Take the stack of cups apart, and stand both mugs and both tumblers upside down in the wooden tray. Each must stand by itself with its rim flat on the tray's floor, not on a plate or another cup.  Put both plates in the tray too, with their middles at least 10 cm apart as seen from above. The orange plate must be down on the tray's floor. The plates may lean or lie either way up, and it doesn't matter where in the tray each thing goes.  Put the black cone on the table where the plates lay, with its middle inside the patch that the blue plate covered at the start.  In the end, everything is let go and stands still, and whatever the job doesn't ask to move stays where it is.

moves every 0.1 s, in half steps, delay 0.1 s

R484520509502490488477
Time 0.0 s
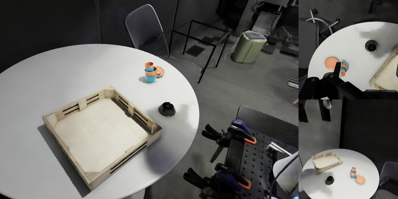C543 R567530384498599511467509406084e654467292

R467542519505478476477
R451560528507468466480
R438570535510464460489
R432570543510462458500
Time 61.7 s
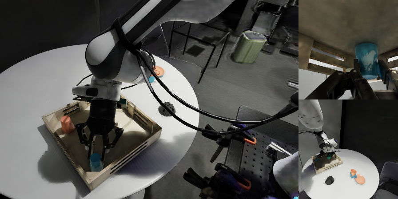C543 R477625317495574433600500492032e572501351

R502498504
R502498504
R502498504
R502498504
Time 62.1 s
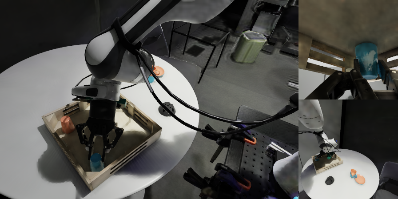C543 R477625317496574433600500493032e572502351

hold
hold
hold
hold
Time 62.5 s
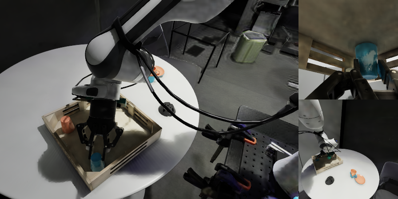C543 R477625318496574433600500494032e572502351

hold
hold
R500498498502502500516
R500498498502502500516
R500498498502502500516
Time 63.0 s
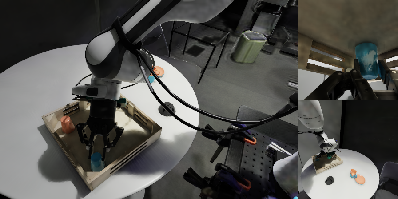C543 R477625318496574433600500494035e572502351

R500498500502502500510
hold
hold
hold
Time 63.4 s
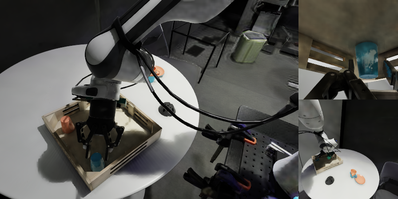C543 R477625318496574433600499493048e572502351

hold
hold
hold
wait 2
R501456512
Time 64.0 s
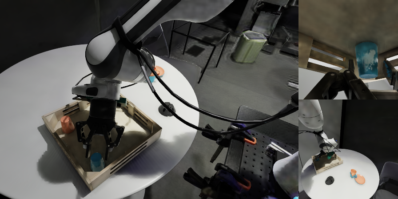C543 R477625318496575434600500493048e573501350

R501410524
R510390550508502492532
R523384571519504485532
R534416586529506477529
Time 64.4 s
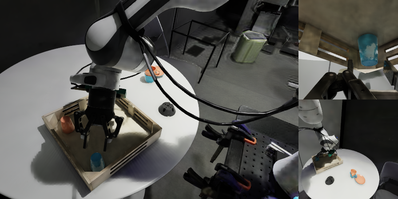C543 R476615322494577436600500491055e575496349

R542452594535508473521
R537482568527506477512
R535496566529506475500
R535502570531506471500
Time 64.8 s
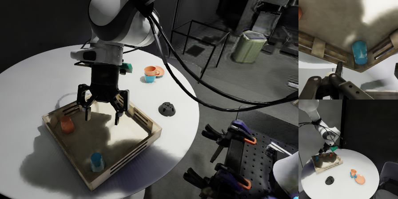C543 R479606335499586450599493485080e580487344

R528502559527504475500
R523494567529506475500
R523490577531506475500
R517492565525506477500
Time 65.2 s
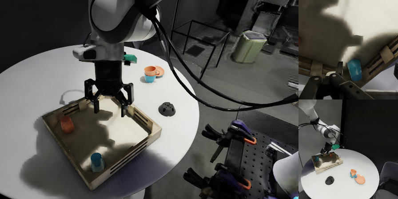C543 R484607345506593464597485479079e579486340

R519492571527506475500
R521494579531508473500
R517496567527506477500
R517496573527508475500
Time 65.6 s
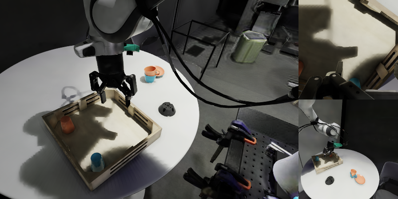C543 R487606356514597478594480472079e578485338

R519496579531508473500
R515496571527508477500
R515500575529508475500
R517504583531508473500
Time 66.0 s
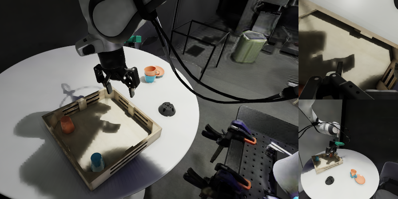C543 R490605366523597492590476464079e577485336

R513508573527508475500
R511512579527510475500
R512514585529510473500
R509514578527508475500
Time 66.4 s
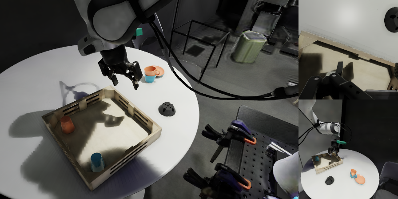C543 R494604377532595506586474456079e574487335

R509514582529510473500
R510514589531510473500
R509512580529510475500
R510514585531510473500
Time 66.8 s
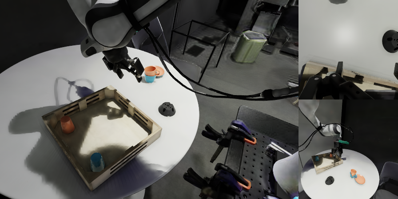C543 R497604389541589518581473449079e570491335

R512514589533512473500
R509514582531510475500
R508514586531510473500
R512514591533510471500
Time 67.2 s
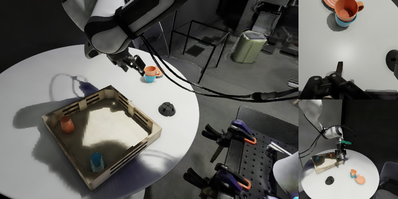C543 R501604401550582528576473441079e566497336

R509512582531510473500
R510516585533512473500
R513518583535512473500
R513518577533510475500
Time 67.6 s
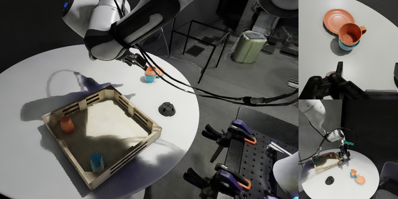C543 R504605413560571537570475434079e561506337

R513526561529508477500
R514530545525508481500
R513528533521506483500
R511524524519506485500
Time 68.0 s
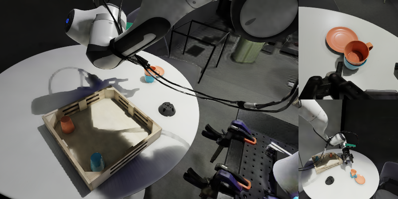C543 R508608422566561543566478428079e557514338

R509520518517504487500
R507516514515504487500
R505514512512504489500
R505514512512504489500
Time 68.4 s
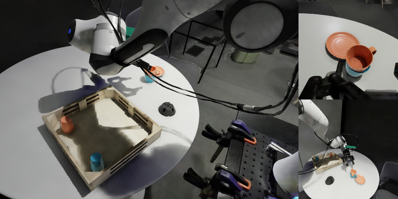C543 R510611424569556545564480426079e556519338

R505514512512504489500
R506512510510504488500
R502510506508502490500
R498508504506502490500
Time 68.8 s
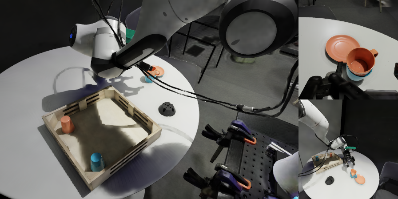C543 R512612426571554546563482425079e555521339

R496504502506502492500
R496504502506502492500
R498504500506502492500
R498504500506502492500
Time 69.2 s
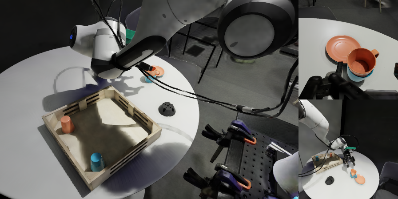C543 R512612426571553546563482424079e555522339

R494504500504500494500
R492502504
R490498504
R494494506
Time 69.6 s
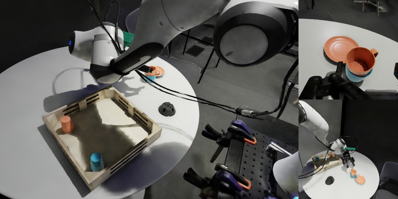C543 R512614426573550547562481424079e554525338

R496492504
R500494502
hold
R504502498
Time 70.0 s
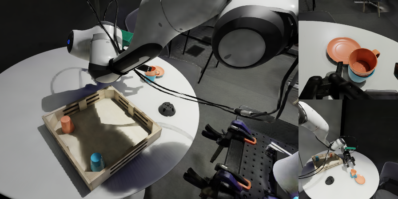C543 R511613427573549548562482423079e554526338

R504502498
R514512505
R522520511498500498500
R529528515
R529532517
R523530519
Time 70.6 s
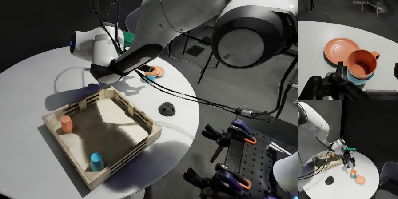C543 R514614428574549546561481423079e554526339

R511524514
R507522514
R505520512
R507522514
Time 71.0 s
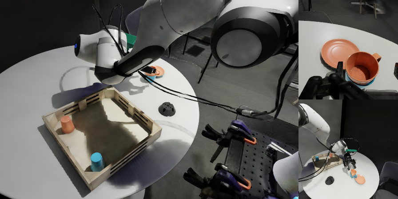C543 R516617429575548546560480423079e554527340

R509524514500496502500
R511524514
R505522512
R502518510
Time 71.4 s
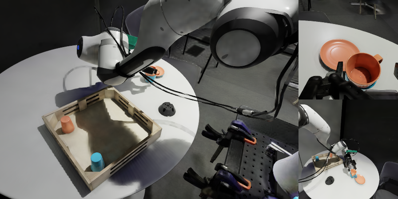C543 R518618430575547546560479423079e555527341

R498514508
R498512508500496506500
R496512508500496506500
R498510508
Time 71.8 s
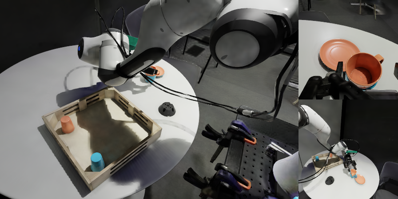C543 R518619430575547546560479423079e555528341

R500508504
R502504502
hold
R500496498
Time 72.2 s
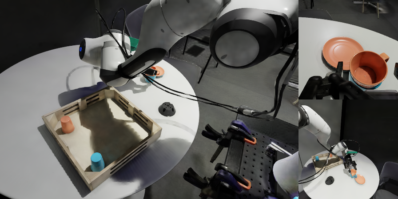C543 R518621432574549547562480424079e555528341

R500494496
R500494496
R500496496
hold
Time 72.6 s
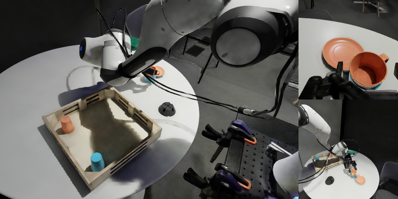C543 R518620432573549547562481424079e555527341

hold
R498502496
hold
hold
hold
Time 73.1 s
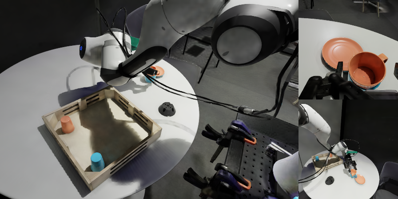C543 R518620431573549547562480424079e555526341

hold
hold
hold
R500500502500500498460
R500500502500500498460
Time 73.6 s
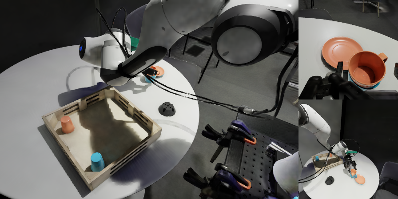C543 R518620431573549547562480424078e555526341

R500500502500500498460
R500500502500500498460
R500500502500500498460
R500500500500500498460
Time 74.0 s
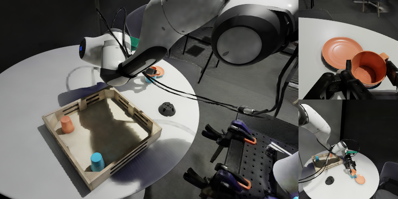C543 R518620431573549547562480424055e555526341

R500500500500500498460
R500500500500500498460
hold
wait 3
R494468504
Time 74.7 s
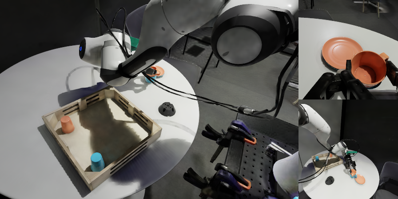C543 R518620431574549547562480424055e555526341

R488438507
R473426483490496508490
R462424456479494515490
R459440428469490523490
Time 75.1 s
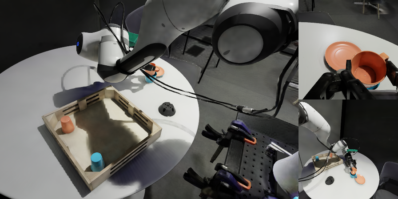C543 R515614431573549548563480425055e555524340

R462460404461490526490
R476480411465490525490
R480492409463490528490
R480498407459488530490
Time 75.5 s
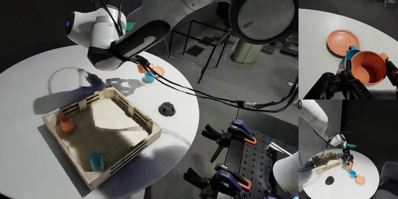C543 R508607422566561544568476431055e558514338

R485500419463490526490
R484496415461490528490
R478498407459488530490
R481500419465490529490
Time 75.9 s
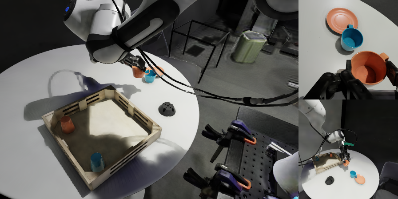C543 R503607411557574536574472439055e562505337

R480500413465490531490
R476502407461488532490
R481502419467490529490
R479502417465490529490
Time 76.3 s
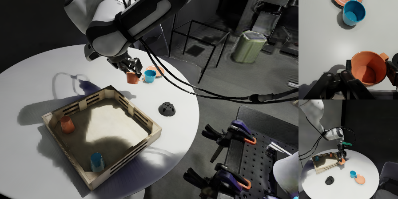C543 R498608400546585526581472448055e566498337

R478504411461488530490
R481504425467490527490
R479504421467490529490
R476508415463490530490
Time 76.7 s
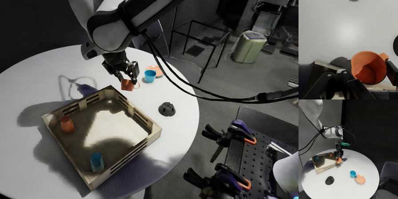C543 R494609390536592514586473458055e569494338

R481506425469492527490
R479506423467490529490
R473508417465490531490
R479504429471492527490
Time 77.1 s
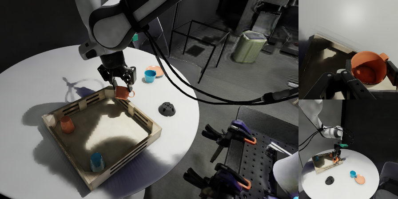C543 R489612380526597501591476467055e572493340

R479508427467492529490
R475510423463490532490
R475522425458488536490
R477532433456488538490
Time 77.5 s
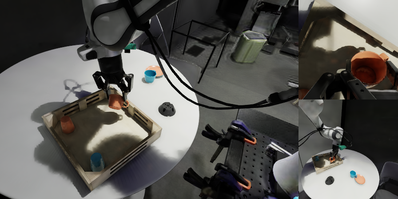C543 R485615370515598485595482476055e574493343

R484552455456488538490
R489566474454488538490
R493566488467492529490
R490558494479498521490
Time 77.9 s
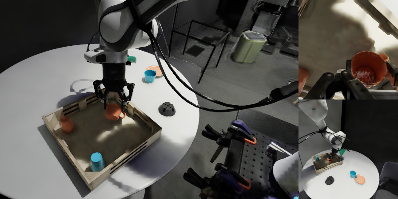C543 R484622363503593464599492488055e577496350

R484532493489502514490
R478510489496504512490
R480502489498504510490
R482502491498504508490
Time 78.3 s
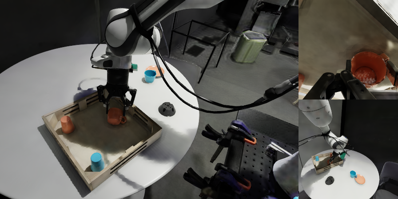C543 R485627364499591459599496490055e577500355

R486502493498504508530
R486502495498504508529
R490502498500504506530
R496502498500502504523
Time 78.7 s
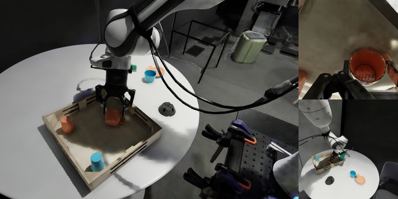C543 R483627363497591458599498489065e577500355

R502498498500502502514
R504496498500500500506
R506496498
R506496498
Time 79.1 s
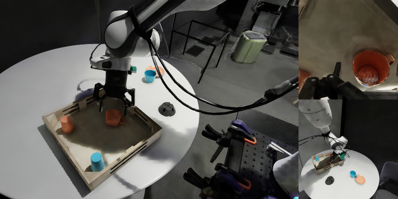C543 R482628363495591458599499488084e577500355

R506496500
R506494500
R504494500
R504494500
R504494500
R504478502516502497500
R504464502532502493500
R504460500546504490491
R506462496557504486491
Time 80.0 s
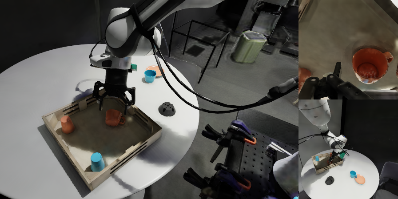C543 R482625363495593463599500487083e577497352

R506470492561504487493
R506480494563504487500
R506490496561506489500
R504494498561506489500
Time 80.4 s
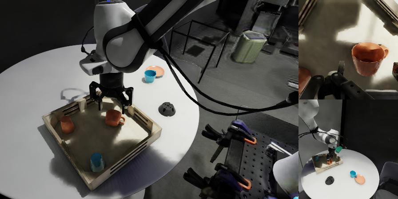C543 R482621360501599490599498487075e575489340

R502498498558506490500
R498498498558506490500
R496498498558506492500
R494496500558506492500
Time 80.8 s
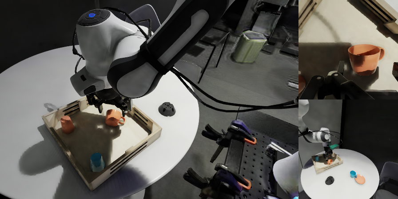C543 R483621358507598518599496484075e571486327

R496494500560506493500
R496492502560508491500
R492494502562508491500
R488498503562506491500
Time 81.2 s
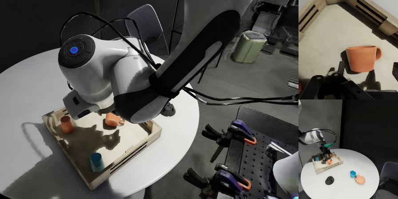C543 R484620355511590543598496482075e568487317

R480500505564506491500
R472500507564506493500
R468498507566504493500
R464498504566504495500
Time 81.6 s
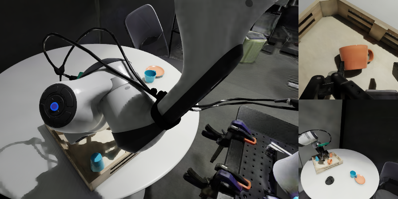C543 R486620353518575564598495478075e564491307

R462498508552502498500
R462498510536502501500
R461494516524500503500
R465490523518500505500
